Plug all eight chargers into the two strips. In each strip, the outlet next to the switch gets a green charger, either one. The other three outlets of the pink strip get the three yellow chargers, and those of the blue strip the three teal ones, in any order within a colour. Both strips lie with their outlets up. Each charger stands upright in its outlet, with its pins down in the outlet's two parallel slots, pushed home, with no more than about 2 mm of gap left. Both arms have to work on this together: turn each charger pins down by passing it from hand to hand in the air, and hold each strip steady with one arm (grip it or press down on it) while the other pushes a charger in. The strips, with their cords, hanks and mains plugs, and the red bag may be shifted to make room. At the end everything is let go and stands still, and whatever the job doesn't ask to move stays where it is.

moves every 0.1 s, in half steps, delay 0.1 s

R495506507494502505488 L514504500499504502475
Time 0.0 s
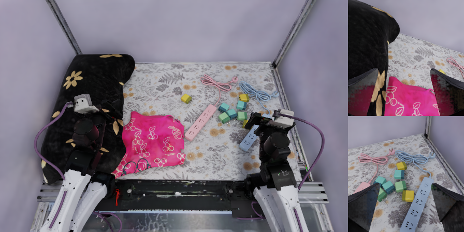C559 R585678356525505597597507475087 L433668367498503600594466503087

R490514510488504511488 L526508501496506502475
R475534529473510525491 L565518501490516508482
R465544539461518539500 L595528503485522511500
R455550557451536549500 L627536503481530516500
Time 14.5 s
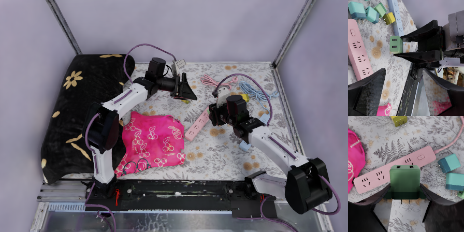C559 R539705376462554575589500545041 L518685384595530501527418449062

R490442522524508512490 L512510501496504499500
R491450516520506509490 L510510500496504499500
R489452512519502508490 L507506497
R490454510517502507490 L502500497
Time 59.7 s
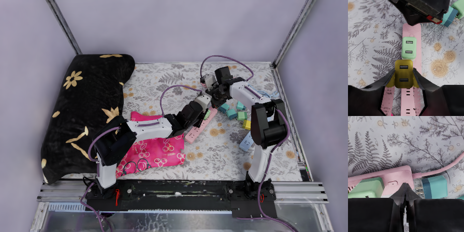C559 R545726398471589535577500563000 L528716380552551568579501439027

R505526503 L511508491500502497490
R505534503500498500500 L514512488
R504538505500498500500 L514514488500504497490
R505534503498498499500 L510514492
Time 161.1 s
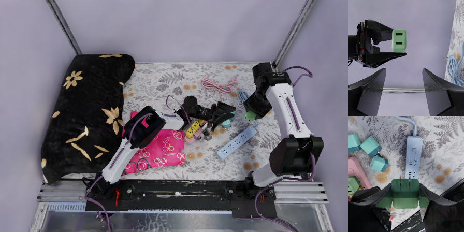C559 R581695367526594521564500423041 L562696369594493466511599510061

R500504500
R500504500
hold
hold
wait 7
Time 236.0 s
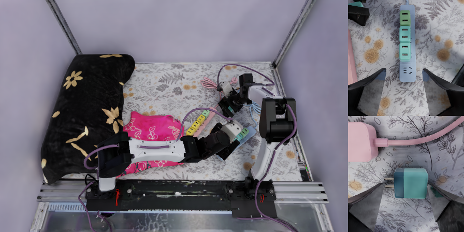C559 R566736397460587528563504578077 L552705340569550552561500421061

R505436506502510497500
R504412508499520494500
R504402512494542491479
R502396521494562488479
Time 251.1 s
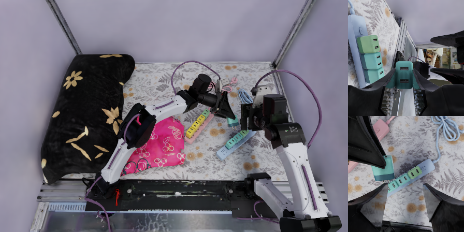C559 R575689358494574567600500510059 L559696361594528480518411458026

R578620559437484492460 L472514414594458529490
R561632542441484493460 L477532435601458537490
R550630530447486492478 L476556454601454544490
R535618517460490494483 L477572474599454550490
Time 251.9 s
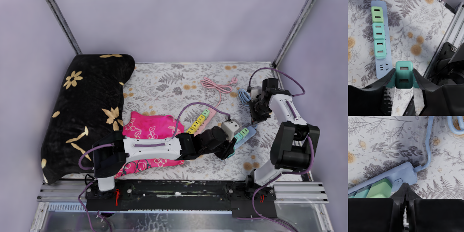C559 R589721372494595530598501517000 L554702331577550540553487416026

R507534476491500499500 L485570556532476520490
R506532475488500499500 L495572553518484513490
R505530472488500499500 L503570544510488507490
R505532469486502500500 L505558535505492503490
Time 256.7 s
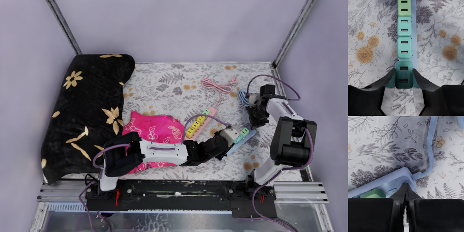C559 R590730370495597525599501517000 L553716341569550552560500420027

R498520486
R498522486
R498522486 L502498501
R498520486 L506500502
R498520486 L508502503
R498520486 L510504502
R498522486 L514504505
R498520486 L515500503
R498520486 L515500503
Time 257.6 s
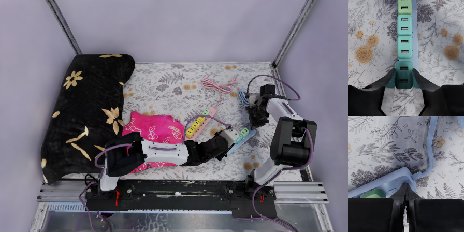C559 R590730370495597525599501517000 L554717341569550552560500420027

R498520486 L510506502
R498522486 L509512501
R498520486 L503526500499500504490
R498522486 L497540498497500508490
R497522483493500503500 L483566493496502517490
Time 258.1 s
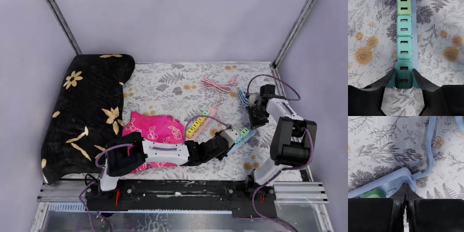C559 R590730370496596526599500517000 L554717341569550552560500420027

R495522482493500503500 L468590487492502526490
R495522482493500503500 L448620481488502538490
R494522481493500503500 L427650476486502551490
R494522481493500503500 L396678467480504567490
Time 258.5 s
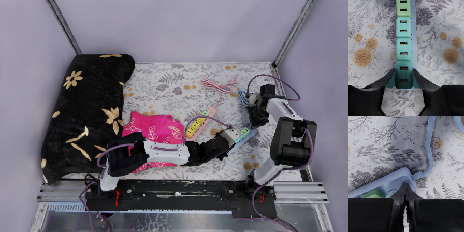C559 R590730370496596526599500517000 L555720342569549552560500420026

R495522482493500503500 L374688456476506576490
R495522482493500503500 L346716448473506591490
R495522482493500503500 L320742440468506605490
R493522483493500503500 L303746436466506611490
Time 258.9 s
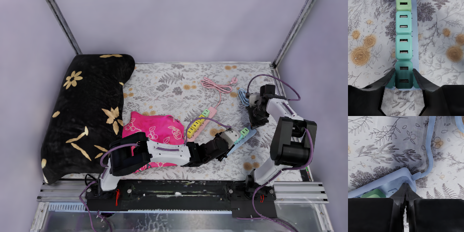C559 R590730370496596526599500517000 L555722342569550552560500420027

R495522482493500503500 L290760431464506618490
R495522482493500503500 L313734440467506606490
R495522482493500503500 L337706447472506593490
R495522482493500503500 L385652461480504567490
R495522482493500503500 L430598475487502542490
R495522482493500503500 L455564483492500529490
R495522482493500503500 L481530492496500512490
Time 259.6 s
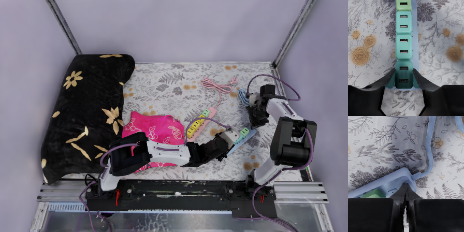C559 R590730370496596526599500517000 L555722342570549552560500420027

R495522482493500503500 L483524493496500512490
R495522482493500503500 L487520494498500510490
R495522482493500503500 L486522492498500510490
R495522482493500503500 L486522492498500510490
R495522482493500503500 L486522492498500510490
R494522481493500503500 L486522492498500510490
R495522482493500503500 L486522492498500510490
R495522482493500503500 L486522492498500510490
R495522482493500503500 L486522492498500510490
R495520482493500503500 L486522492498500510490
R494520484493500503500 L487520494496500509536
R496518485494500501500 L489518495497500508536
R498510489 L492512494498500506533
R497504493497500500500 L493504495499500504500
R501484496 L493488495500500503500
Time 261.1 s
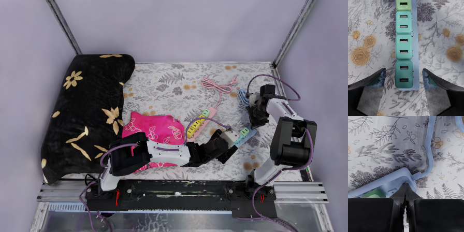C559 R590730370496596526599500517000 L555722342570549552560500420061

R500466500500500500500 L492472494500500500500
R501436496 L480448483
R501408496 L468424475
R505384472503500500540 L445398459
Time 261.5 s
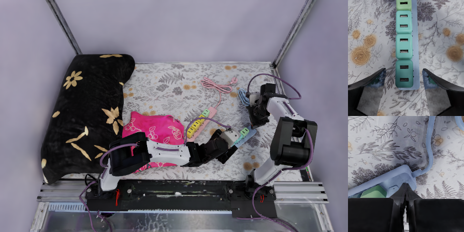C559 R590726370495597524599501517000 L554720342569550552560501420061

R507372444503500500540 L428384450
R513372404502500501540 L408392440
R514378378499500502523 L400408437498498506500
R510400380496498502519 L405436451498496510500
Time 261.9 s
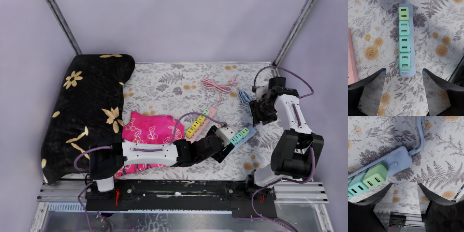C559 R594707359498596528599498515054 L544698334573545552558499419061

R503418395495496504510 L415460465496496512500
R493446429494494505500 L437490478496496512500
R490468454495494507500 L454512485496496512500
R490480476498494506500 L469518488496496512500
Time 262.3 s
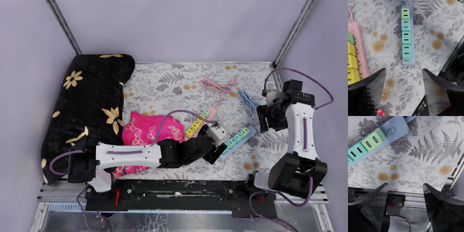C559 R595700350498597525599498516059 L538693332572546552559499419061

R492484487501496506500 L476514488496496509500
R493482493 L481508489497496508500
R493482495505498503500 L482506487497496505500
R492482497505500503500 L485502490
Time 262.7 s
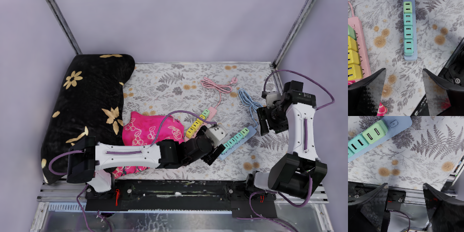C559 R595700348497597523599500517059 L536695331570549552559501420061

R494482498506500502500 L489498495
R496484499506500502500 L491494499
R496488499 L494496501
R497494500
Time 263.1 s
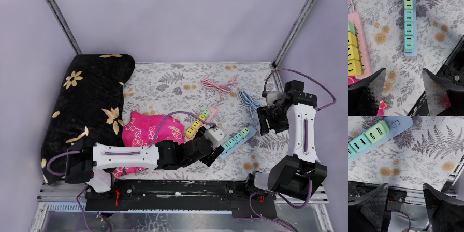C559 R594698348496596526599500517059 L535694331569549553561500420061

L500504500
L502504501
hold
hold
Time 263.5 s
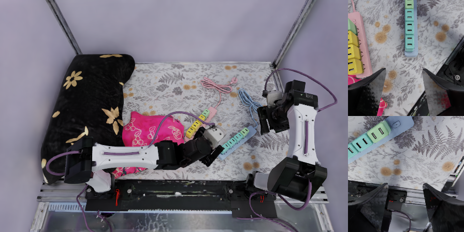C559 R594698348495596526599500517059 L534694331569549553561500420061

hold
hold
hold
hold
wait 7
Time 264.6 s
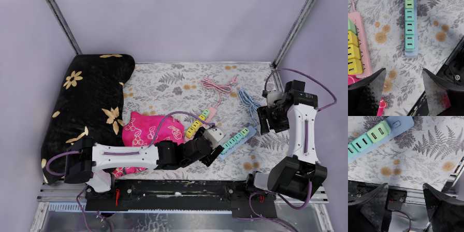C559 R594698348495596526599500517059 L534694331569549553561500420061

done
